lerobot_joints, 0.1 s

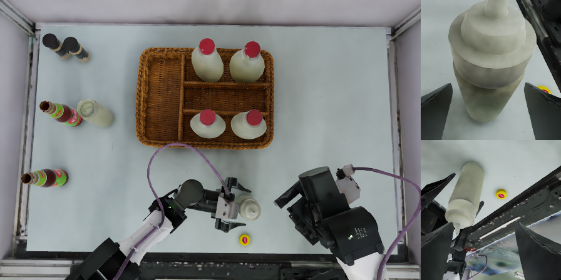R joints 21 84 90 -91 0 69, 217 -187 219, 9 4 -100, -75 -66 -9, 71. L joints -45 112 46 47 54 10, 214 -95 80, -17 -97 -17, -98 16 8, 84. Camera 302 1 1008, 11 0 -99, 1 -100 0
{"right_j1.pos": 21.1, "right_j2.pos": 84.5, "right_j3.pos": 90.1, "right_j4.pos": -90.6, "right_j5.pos": -0.5, "right_j6.pos": 69.4, "right_grip.pos": 83, "left_j1.pos": -44.7, "left_j2.pos": 112.0, "left_j3.pos": 46.3, "left_j4.pos": 47.2, "left_j5.pos": 54.2, "left_j6.pos": 10.2, "left_grip.pos": 99}

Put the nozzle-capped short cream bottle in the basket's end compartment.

{"right_j1.pos": 19.1, "right_j2.pos": 81.3, "right_j3.pos": 87.4, "right_j4.pos": -90.7, "right_j5.pos": -0.5, "right_j6.pos": 62.7, "right_grip.pos": 84, "left_j1.pos": -45.7, "left_j2.pos": 109.2, "left_j3.pos": 48.5, "left_j4.pos": 44.2, "left_j5.pos": 53.6, "left_j6.pos": 11.6, "left_grip.pos": 100}
